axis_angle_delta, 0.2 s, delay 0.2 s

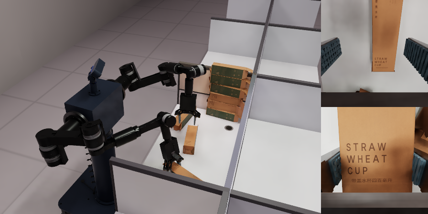R 573 -55 25, 29 -11 -95, -36 -93 0, 61. L 525 241 151, 0 1 -100, 98 22 1, 83. Base. Head 23 42. Camera 993 -1203 1304, -34 75 -56, 91 41 0

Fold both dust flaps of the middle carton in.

right position: 0.1 0.1 0.3; rotation: 0.92 -0.27 0.27 0.2; gripper: 6.0
left position: -0.3 0.0 0.0; rotation: -0.84 0.52 -0.19 0.6; gripper: 8.4
base: 0.0 0.0 0.0
head: 0.0 -0.1
